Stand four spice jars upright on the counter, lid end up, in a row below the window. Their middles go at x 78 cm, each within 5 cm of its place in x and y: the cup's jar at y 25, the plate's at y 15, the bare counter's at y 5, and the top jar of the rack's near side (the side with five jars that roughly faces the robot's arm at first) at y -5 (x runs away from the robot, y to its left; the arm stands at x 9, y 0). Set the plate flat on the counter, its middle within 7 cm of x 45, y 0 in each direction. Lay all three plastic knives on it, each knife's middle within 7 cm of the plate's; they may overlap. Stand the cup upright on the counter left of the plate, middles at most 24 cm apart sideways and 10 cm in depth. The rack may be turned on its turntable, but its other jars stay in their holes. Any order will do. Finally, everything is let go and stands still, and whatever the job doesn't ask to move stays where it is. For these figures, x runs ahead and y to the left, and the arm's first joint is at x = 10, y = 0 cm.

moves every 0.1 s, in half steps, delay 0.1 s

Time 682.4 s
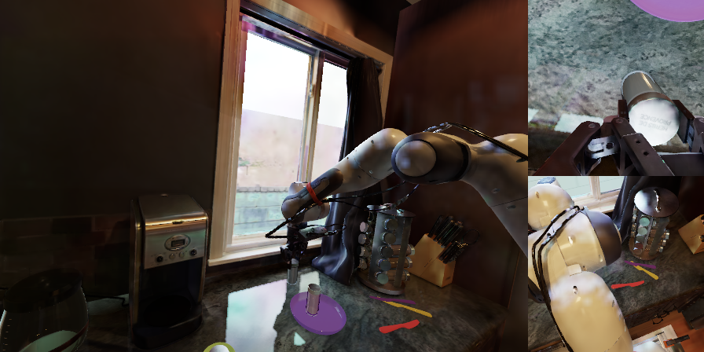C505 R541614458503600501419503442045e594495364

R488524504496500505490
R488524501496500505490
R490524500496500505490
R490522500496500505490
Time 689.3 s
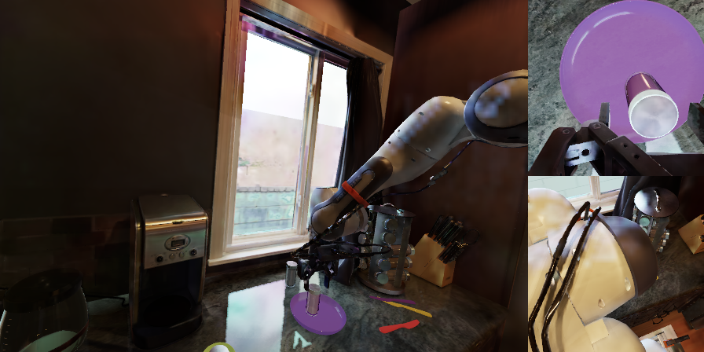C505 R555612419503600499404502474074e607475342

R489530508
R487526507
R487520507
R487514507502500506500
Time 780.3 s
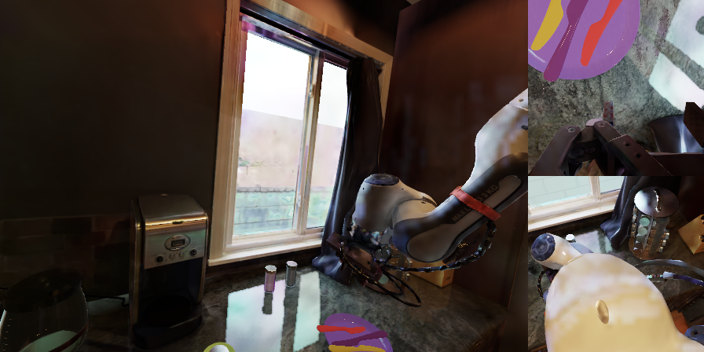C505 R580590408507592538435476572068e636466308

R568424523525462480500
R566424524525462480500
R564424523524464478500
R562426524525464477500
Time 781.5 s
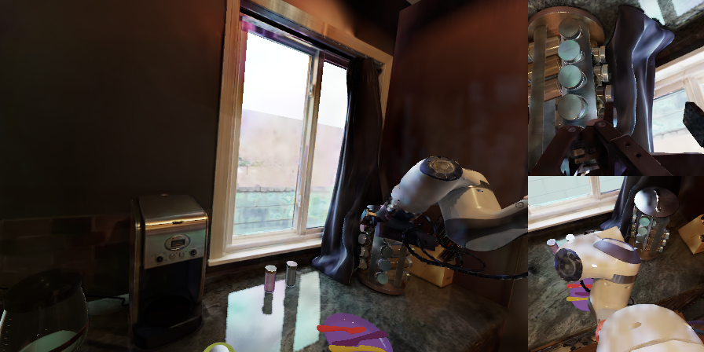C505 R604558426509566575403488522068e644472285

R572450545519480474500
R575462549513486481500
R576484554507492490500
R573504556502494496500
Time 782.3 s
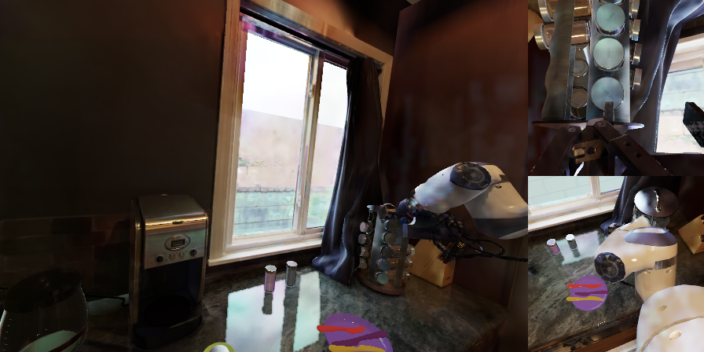C505 R624552438509556582401501511068e642470290

R527506535
R519504530
R514504527
R512502523
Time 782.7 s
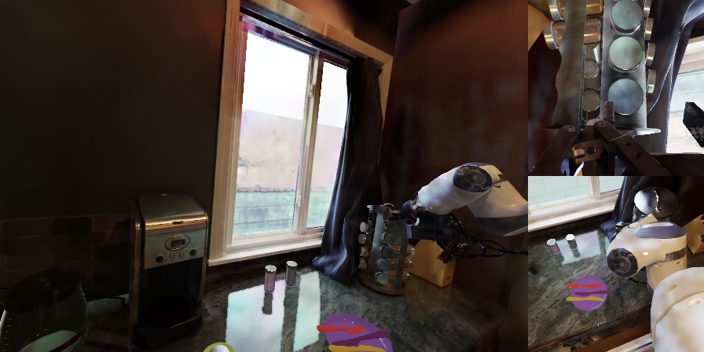C505 R629554441510556582401501511068e643469295

R511502522
R510500520
R510500520
R511500519
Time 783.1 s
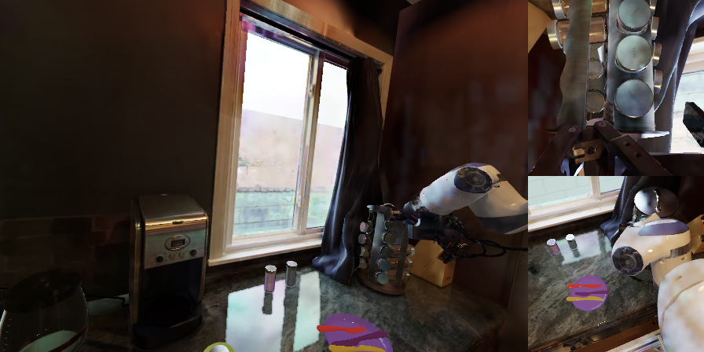C505 R632554443510556582401501511068e644468298

R507500517
R502498513
R498496511
R496496508
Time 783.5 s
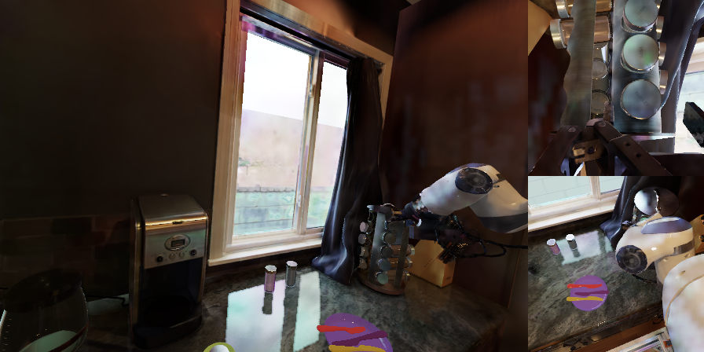C505 R633555445510556582401501511068e645468300

R496496508
R496496508
R497496507
R498498504
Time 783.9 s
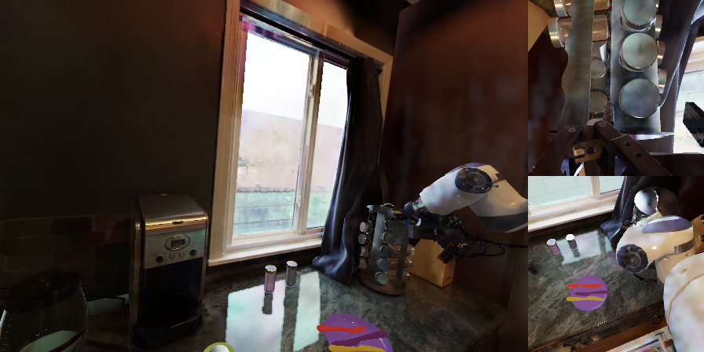C505 R633555445509556582401500510068e645468300

hold
hold
hold
hold
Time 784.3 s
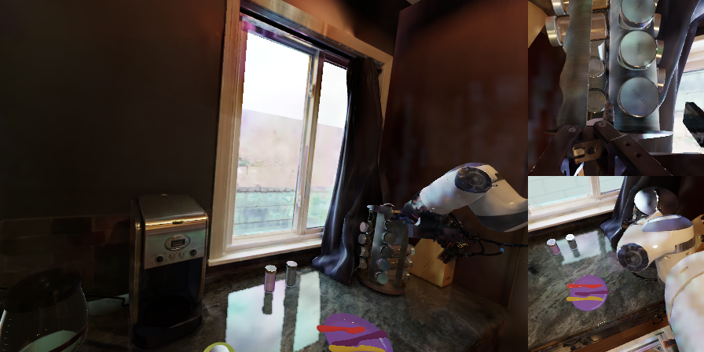C505 R633554446508556582400500510068e646468301

R503508518
R506516533
R506516535
R504520539
R502518538
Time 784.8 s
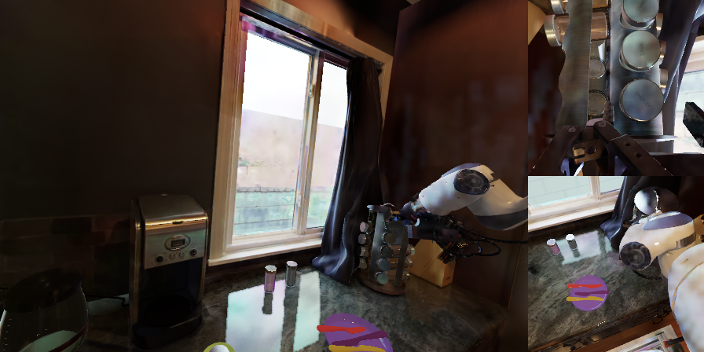C505 R633556449507556582400500509068e646468305

R503518535
R503514532
R504512526
R505510524
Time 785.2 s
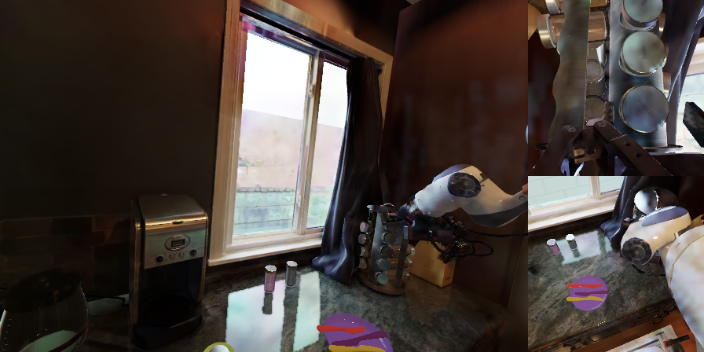C505 R634559453507557582400500509068e646468311

R504508522
R504508522
R502508520
R503506515
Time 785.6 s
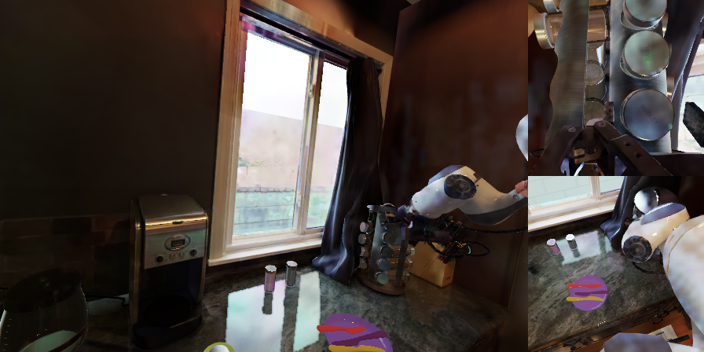C505 R634560455507557582400500509068e645467315

R503502510
R503500508
R502498506
R502498503
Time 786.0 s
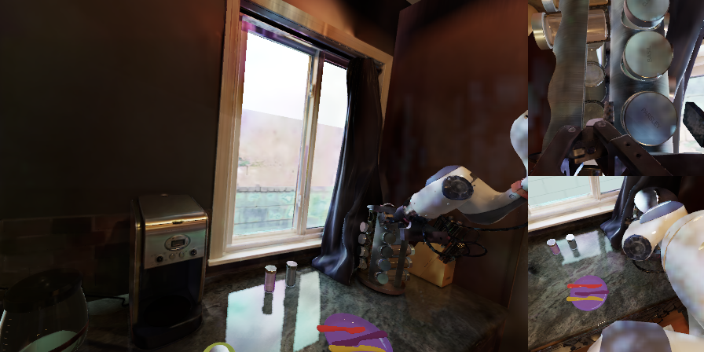C505 R634561457508557582400500509068e645467317

R501498502
hold
hold
hold
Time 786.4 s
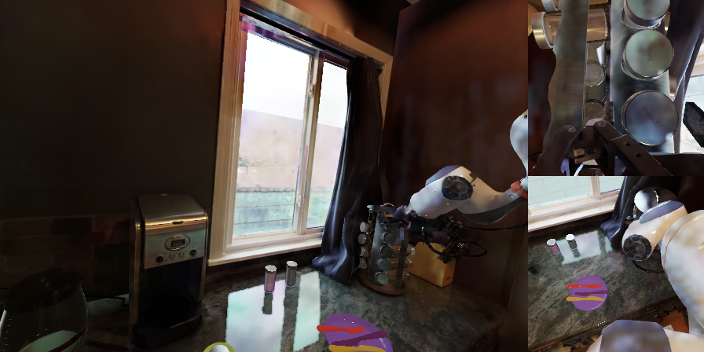C505 R634561457508557582400500509068e645467317

R500500500502502499460
R500500500502502499460
R499500498502502499460
R498502497500500500460
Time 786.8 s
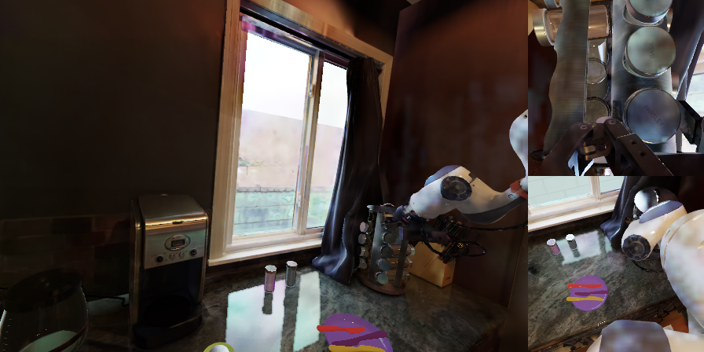C505 R635561458509556582401500510050e645467317

R496502495500500500460
R496502495500500500460
R496502495500500500460
R498502494
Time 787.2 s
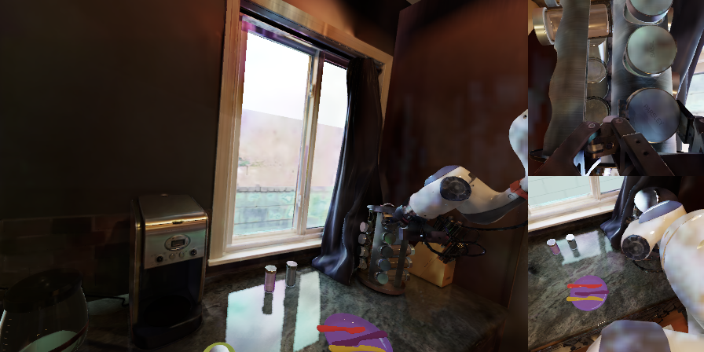C505 R635561458509556583401501510045e645467317

R498506487
R498510480
R496508471
R495506459
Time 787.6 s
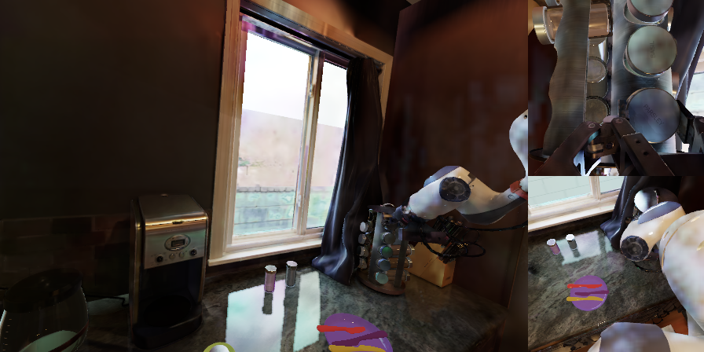C505 R634561457510555583401501511045e645467316

R495506452
R496504446
R497504445
R497504445
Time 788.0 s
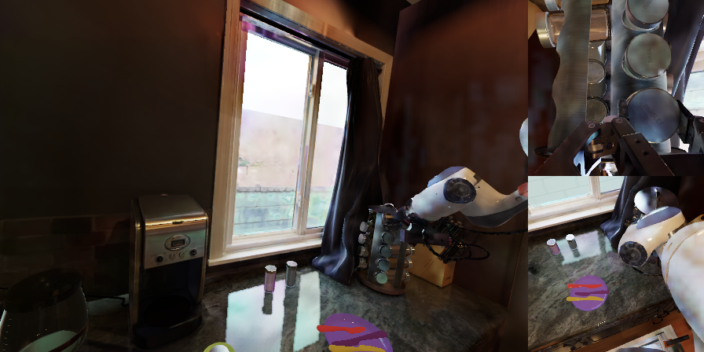C505 R634560453509554583401500511045e646468312

R497502445
R497502448
R497500448
R498498450
